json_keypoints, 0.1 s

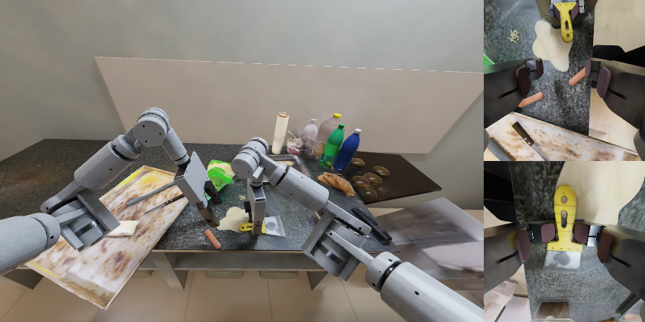R 501 -81 10, 1 -5 -100, 99 11 1, 23. L 504 89 111, 0 -34 -94, -100 0 0, 102. Base. Camera 61 1 725, 80 -2 -60, 0 -100 4
{"right": {"points": [499.3, -74.9, 130.3, 479.5, -83.1, 10.3, 522.6, -78.4, 10.7]}, "left": {"points": [503.4, 129.4, 224.0, 442.7, 89.3, 110.9, 564.4, 88.8, 111.2]}, "base": [0.0, 0.0, 0.000]}

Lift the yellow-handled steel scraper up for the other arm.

{"right": {"points": [499.3, -74.9, 130.3, 479.3, -83.1, 10.3, 522.8, -78.4, 10.7]}, "left": {"points": [503.6, 129.2, 224.1, 443.2, 89.4, 110.9, 564.2, 88.7, 111.2]}}
